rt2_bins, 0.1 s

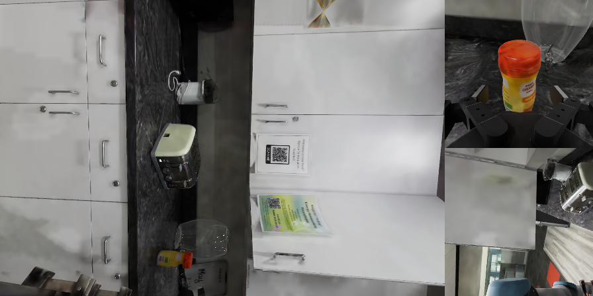R 315 -459 141, 78 -45 -42, -50 -87 0, 85. Camera 194 561 394, 67 -73 -9, 8 -5 100

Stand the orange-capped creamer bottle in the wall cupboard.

0 131 126 126 128 128 128 1
